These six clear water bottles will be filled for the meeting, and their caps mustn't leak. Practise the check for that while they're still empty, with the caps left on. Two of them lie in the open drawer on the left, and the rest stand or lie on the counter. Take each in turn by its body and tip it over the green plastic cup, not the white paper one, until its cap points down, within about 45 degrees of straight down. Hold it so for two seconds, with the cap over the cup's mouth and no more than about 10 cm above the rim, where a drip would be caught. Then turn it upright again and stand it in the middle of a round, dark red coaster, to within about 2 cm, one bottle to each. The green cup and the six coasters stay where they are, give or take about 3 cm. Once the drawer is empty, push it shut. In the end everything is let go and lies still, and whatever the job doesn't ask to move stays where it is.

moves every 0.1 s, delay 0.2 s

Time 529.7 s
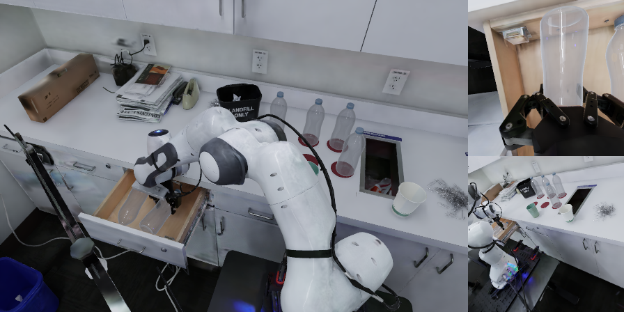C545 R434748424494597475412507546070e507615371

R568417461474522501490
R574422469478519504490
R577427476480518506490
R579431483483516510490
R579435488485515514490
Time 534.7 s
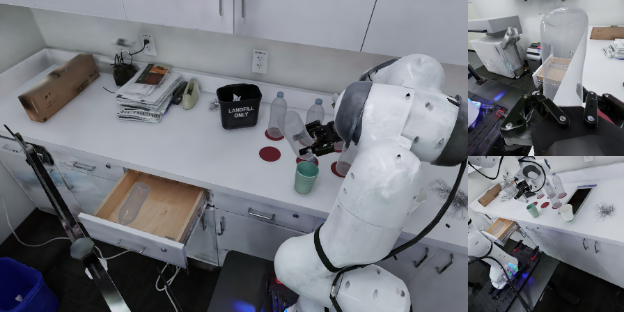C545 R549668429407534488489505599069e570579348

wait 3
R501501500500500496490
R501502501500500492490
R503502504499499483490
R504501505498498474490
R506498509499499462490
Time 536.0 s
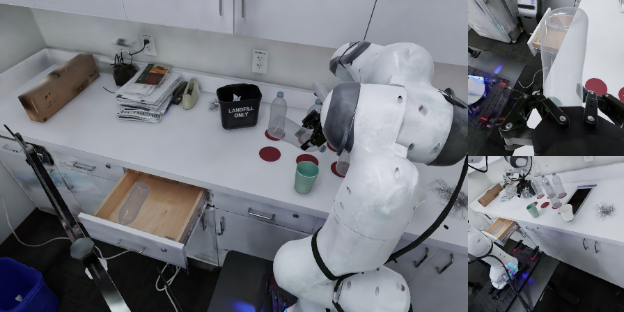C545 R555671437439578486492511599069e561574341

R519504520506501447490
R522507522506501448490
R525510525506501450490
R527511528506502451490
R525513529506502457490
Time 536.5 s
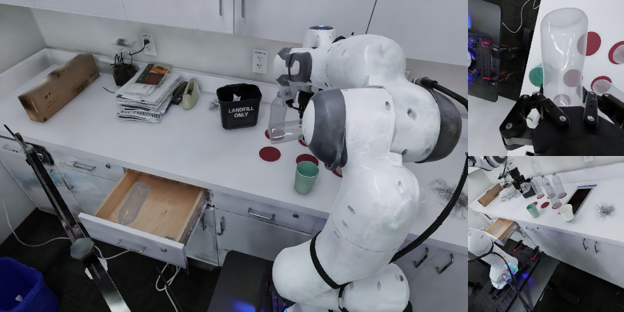C545 R562671447507599491500509600069e553572338

R523512530506501462490
R521510525504501468490
R520507520503501472490
R520504516502500473490
R520503514501498472490
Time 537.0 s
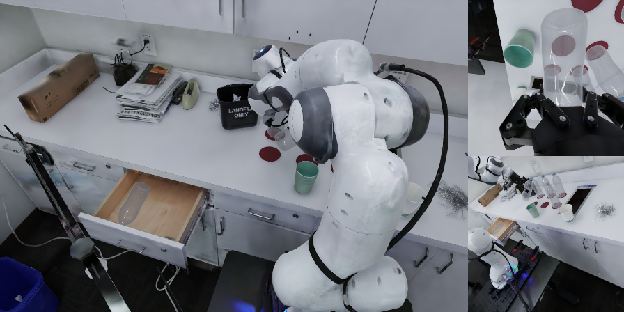C545 R570676457556583499504499600069e549576347

R523506514500496465490
R525510515499494459490
R525516516498492456490
R524521516498490455490
R519525514498492464490
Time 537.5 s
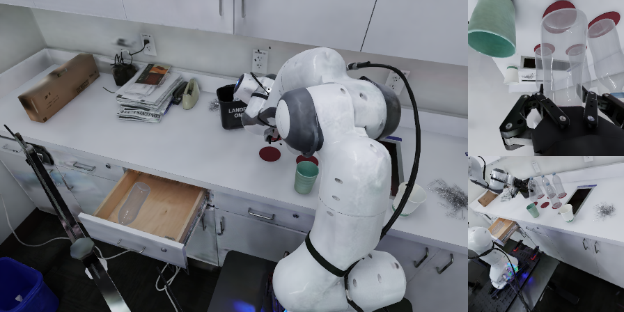C545 R577679462584554504498496600069e545583358

R515527512499495474490
R510521509499498485490
R507514508500499491490
R504506506500499494490
R503501504500499494490
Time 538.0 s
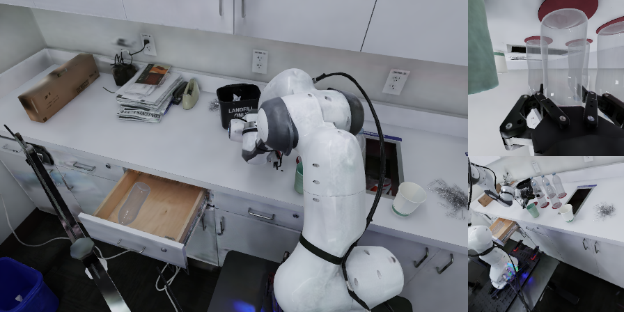C545 R583693465597523510489500599069e538596372

R502501504500499496490
R502500504500499496490
R502500504500499496490
R503500504500499497490
R503501504500499497490
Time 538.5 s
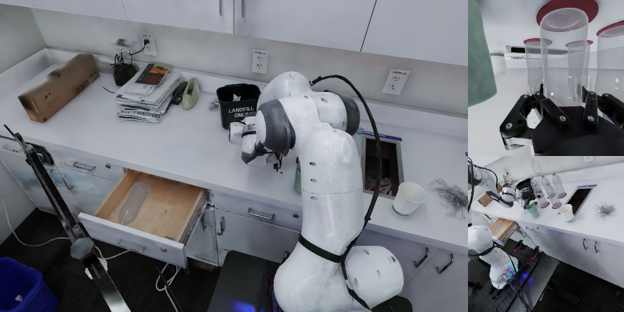C545 R583694465597521510490500599069e538598373

R503501503500499497490
R502501503499499497490
R502501503
R502501503
R502501503
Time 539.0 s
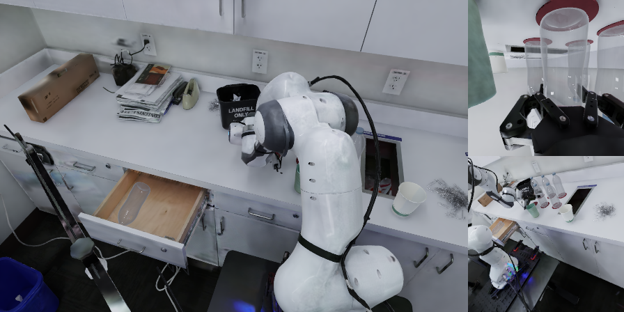C545 R583694465598520510490500599069e537598374

R502501502
R502501502
R502501502
R501501502499499499518
R500501502499499499518
R500501502499499499518
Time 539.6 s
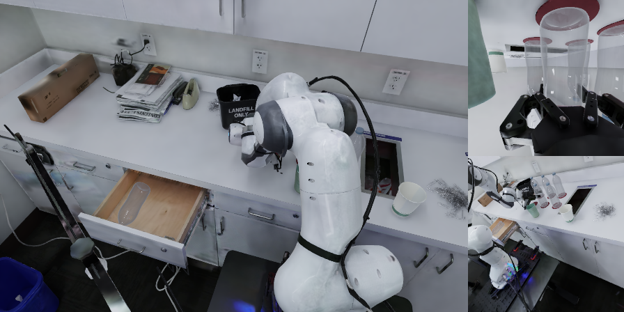C545 R583694465598519510490500599069e537599374

R500500502500499499513
R494497500
R489494499
R473493497
R460493494
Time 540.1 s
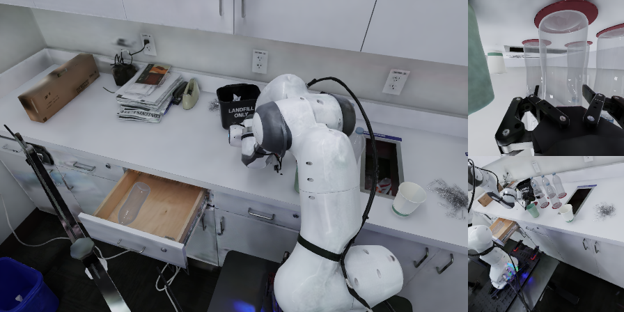C545 R583696466598518511489500599087e536600375

R441497488499500501500
R427503483498501503500
R415508479493498506500
R410511477489496509500
R409511475485494511500
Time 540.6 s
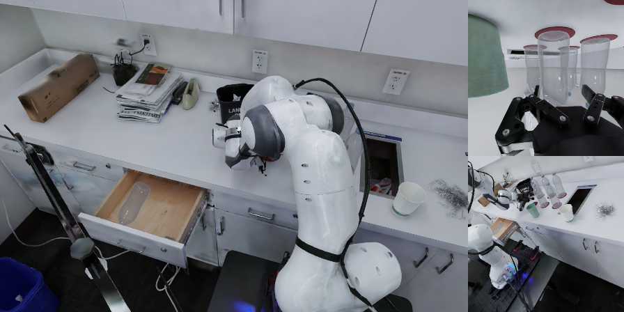C545 R565696466597520515485500599087e530600373

R410510475482492512500
R411508475482490513500
R411508475481489514500
R410508475482487515500
R410508475482486516500
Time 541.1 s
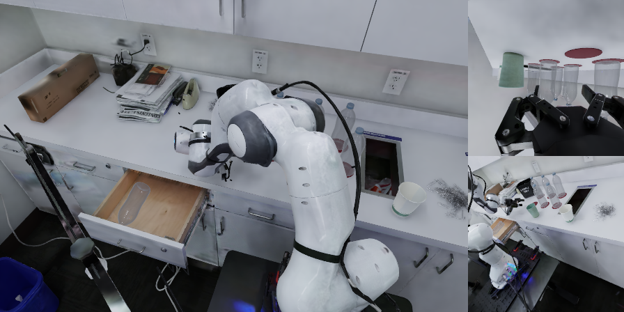C545 R528702459590537522473510596087e522601370

R411508474482485516500
R412508474483484517500
R411509473483483517500
R410511473483482517500
R409513472483481517500
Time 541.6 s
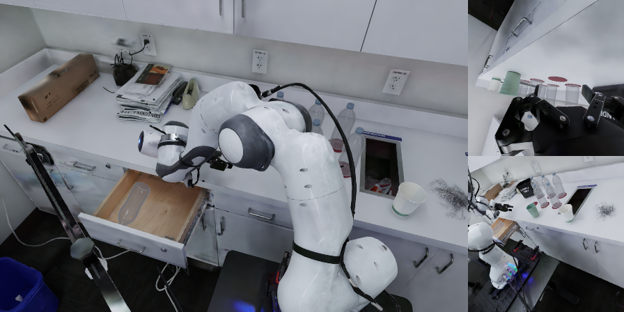C545 R492708451575558530452518586087e516600367

R408516472483481517500
R409520473483481517500
R411524474483480517500
R411528474483480518500
R411531474484479518500
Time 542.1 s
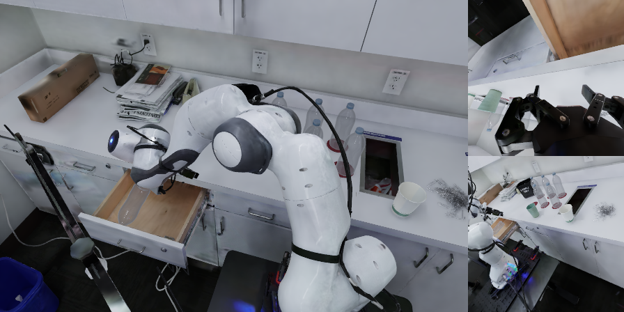C545 R457714442551579534429516569087e512602366

R410534474484478519500
R409536474484477519500
R412536474485478519500
R416535475486479519500
R426530478488481518500
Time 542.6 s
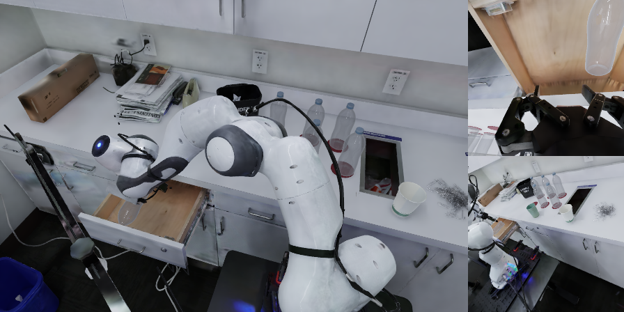C545 R424727434521593530411505545087e508612369

R434525481490483517500
R450516486493487513500
R463509489494490509500
R476501492496493505500
R484496494497495503500
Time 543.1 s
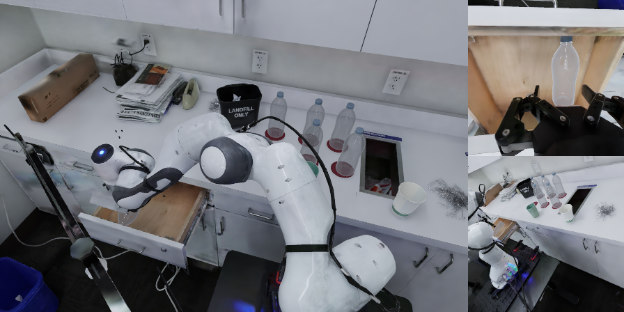C545 R401739427496597522404490528087e504625373

R489493494498496502500
R492493494498496501500
R493493493498496501500
R493494493498496501500
R495495494498497501500
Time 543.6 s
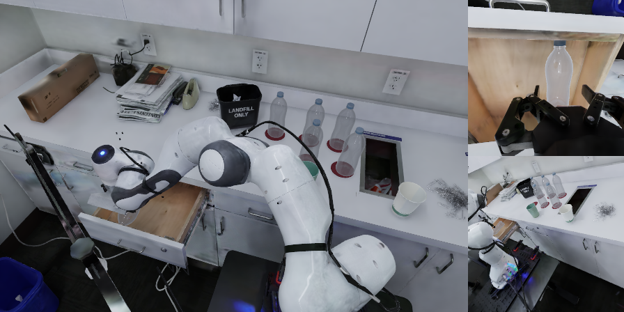C545 R397741427492597521404487525087e503628374

R497496496
R500497498
R501498499
R502499500
R502499500
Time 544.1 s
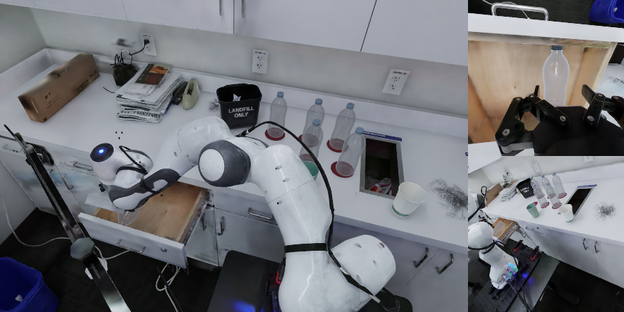C545 R395739426491598519403487522087e503628374

R502499500
R502499500
R502499500
R502499500
R502499500
R502499500
R502499500
R502499500
hold
R502500499
R502500499
R502500498
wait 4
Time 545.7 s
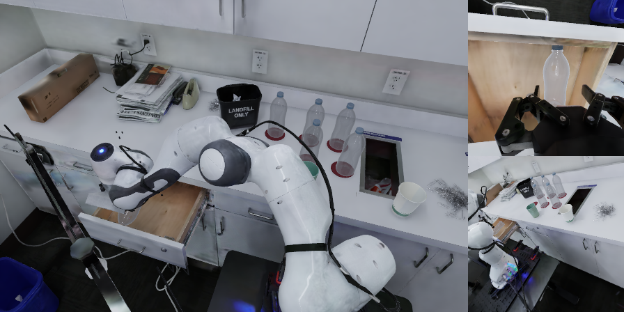C545 R396739426491598519403487522087e503627374

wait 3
R499505502
R499510503
R499524506499501499500
R497536507
R493546508
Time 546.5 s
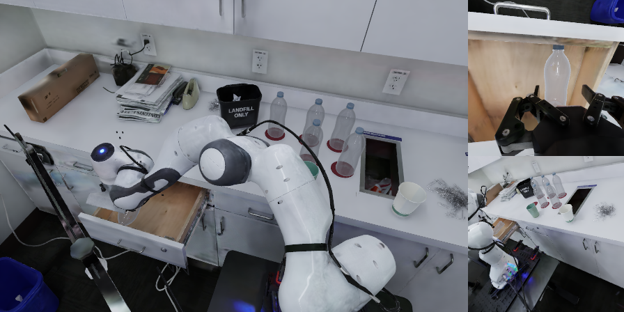C545 R396740426491598519403487522087e503628374

R488552510
R485548511
R484542512
R485532511
R488526511
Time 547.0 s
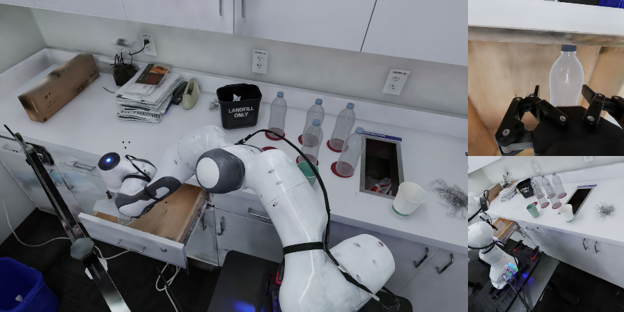C545 R398753427493598517404488524087e501635374

R490519509
R491514508
R491511507
R492509506
R493509505
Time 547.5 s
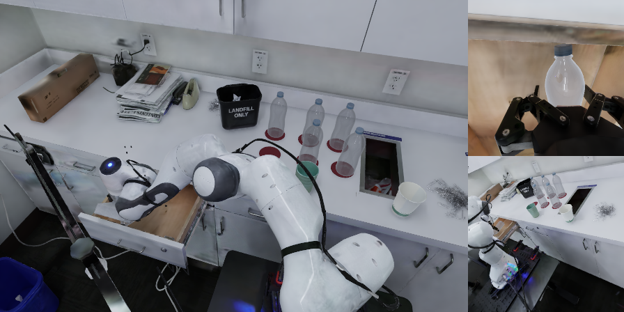C545 R396758428492598517404488524087e499642374

R493509504
R494507505
R495503507
R497499509500501501460
R499498508500501500460
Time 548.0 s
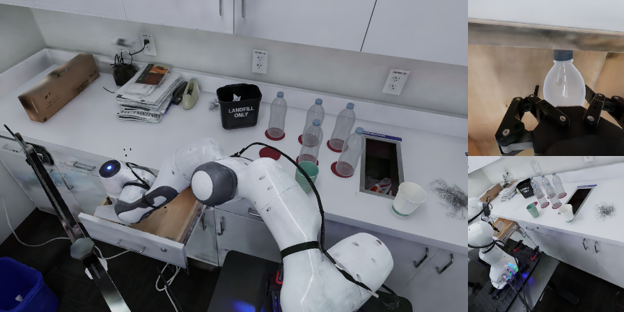C545 R395761428492598517403488523087e497645373

R501497505500501500460
R501498501500501499460
R502493498500500499460
R502487498500500499460
R505477499498500499460
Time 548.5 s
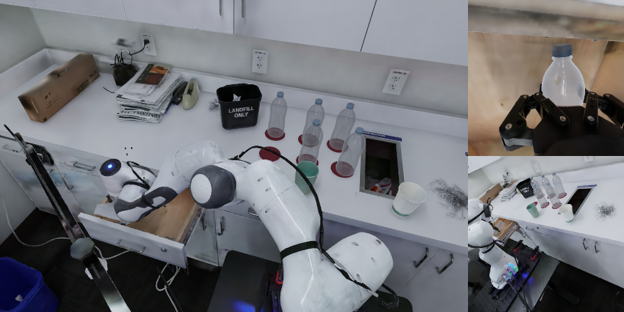C545 R394761430491598518404487523071e497647373

R508467499
R511462499497501499490
R514460497496501498490
R517464492495500497490
R518468489495499497490
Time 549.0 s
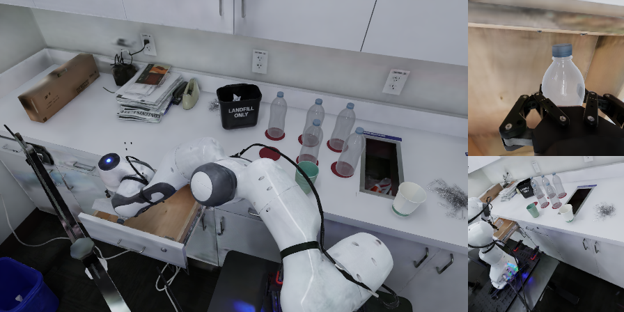C545 R393755432490598518404486524071e497644373

R519472486496499496490
R520473485497500496490
R521473483497500495490
R521472481498500494490
R524469481499501493490
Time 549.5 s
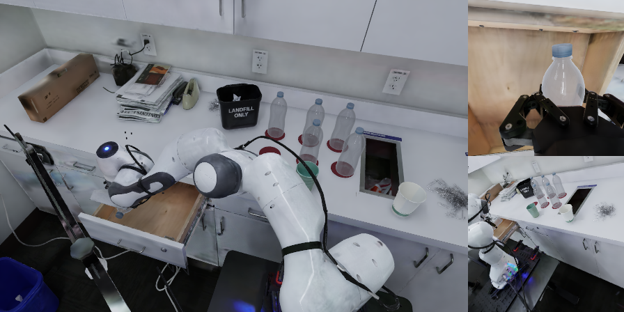C545 R395747432492599514404488525071e499638374

R526467480499501492490
R530464478501502490490
R534462475502503488490
R540459474504503486490
R545457473506504484490
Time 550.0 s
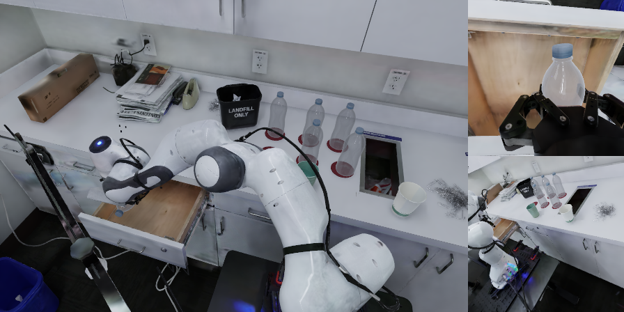C545 R398739429499599514403495524071e500630372

R556453475509505481490
R565450478512506478490
R581448486516507476490
R593446493519508474490
R604447502521508473490
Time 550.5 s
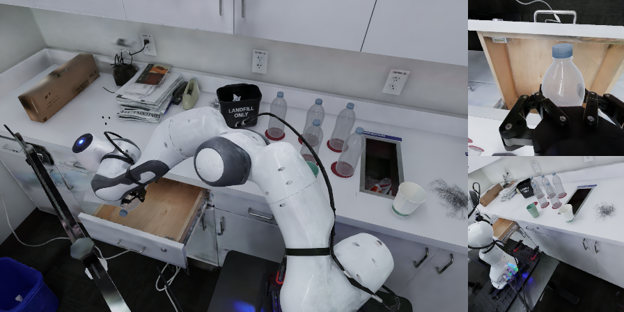C545 R410726421519597518404514526071e501617368

R610448507522508473490
R613450511522508473490
R613452512521508474490
R613454513521507474490
R612454514521507475490
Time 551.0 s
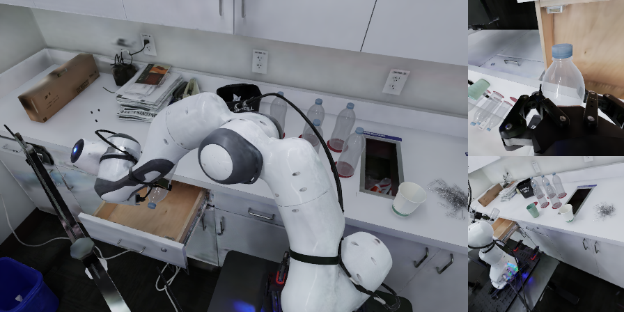C545 R441710422551580531416538539071e505601360

R611455514521506475490
R610455514521505476490
R608455513520505476490
R606456512520504477490
R605456511519504477490
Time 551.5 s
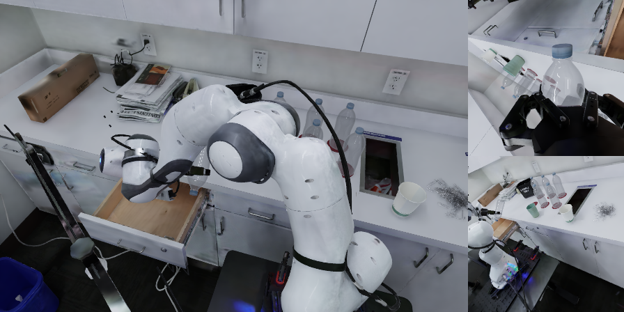C545 R478697429576553537436554555071e511593355

R605456511519503478490
R604456511518503478490
R603457510518502479490
R602457509517502479490
R601458508517501480490
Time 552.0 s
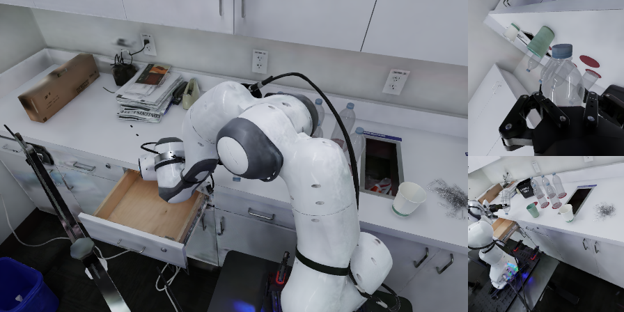C545 R514684436591521536459559570071e516588354

R598460507516499480490
R595461506515498481490
R582466503513497484490
R569471500512496487490
R549477497509495491490
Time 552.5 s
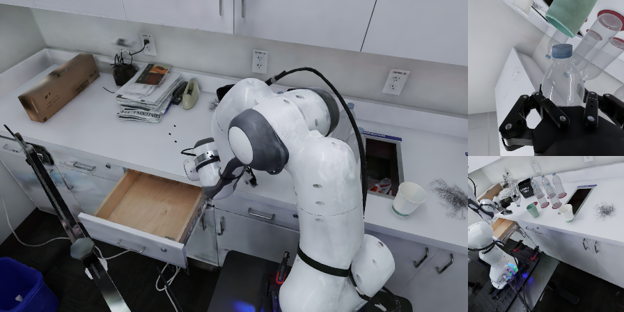C545 R550671441595490531480555581071e523586356

R534481496507494493490
R519486495505494496490
R511489494504494498490
R507491494504494499490
R506491494504494499490
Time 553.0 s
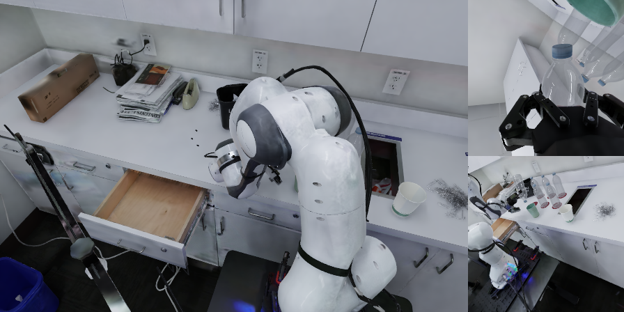C545 R565666443593478529486552584071e527586357

R506492494503495499490
R506492494503495499490
R506494493502496500490
R505497493501497500490
R503500495
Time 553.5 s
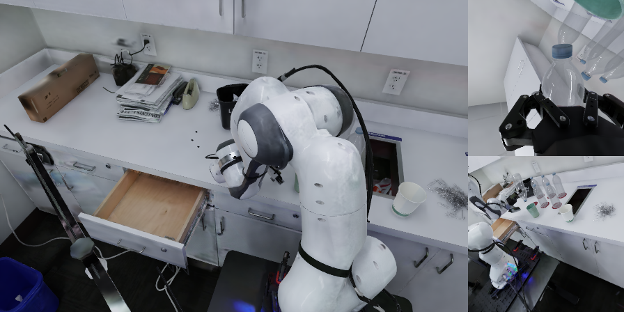C545 R566664443592476531484550585071e528585356

R501503497
R500504500
R499503502
R499503503
R499502503
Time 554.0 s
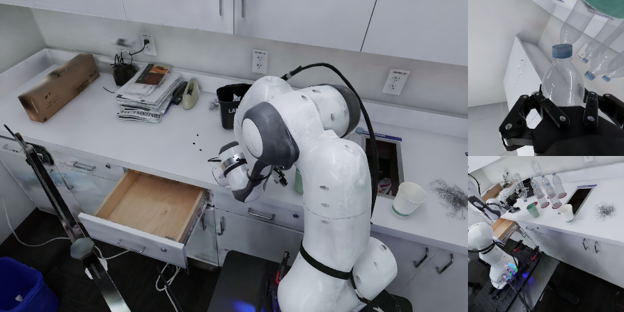C545 R567663441591476533482549585071e529583354

R500502503
R500502503
R500502503
R499502503
R499502503
R499502502
R500502502
R500502501
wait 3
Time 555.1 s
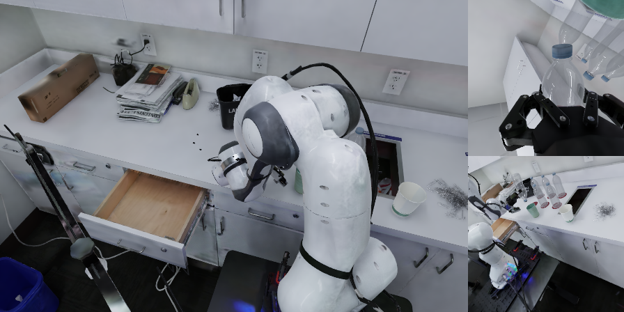C545 R567664441591477533482549585071e529583355

hold
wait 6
R499499501497501499490
R498500503494501498490
R496501508486501496490
R493503513480502495490
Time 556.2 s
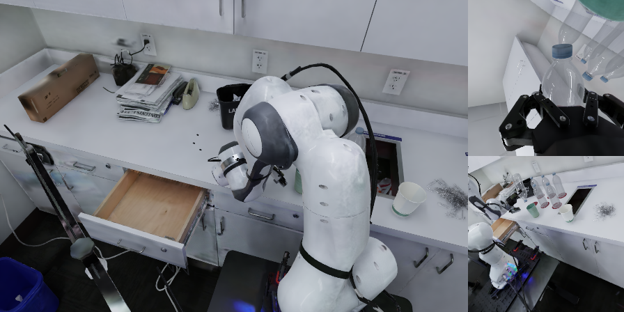C545 R567664441591477533482550585071e529584355

R489506520471502492490
R486507526464502490490
R484509530458501487490
R483510532454501486490
R483511533452501484490
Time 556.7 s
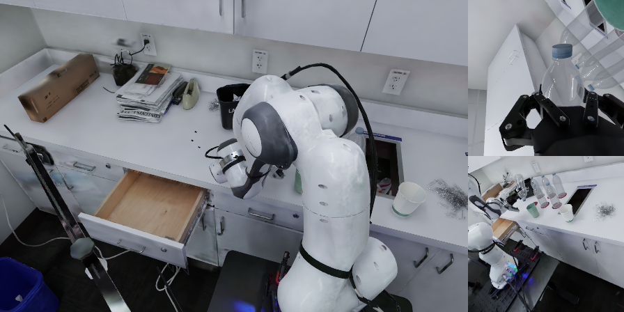C545 R564665447591480537491576565071e529584355

R483511534451501483490
R483511534451500483490
R482512533451500483490
R482512533451499483490
R482512532451498483490
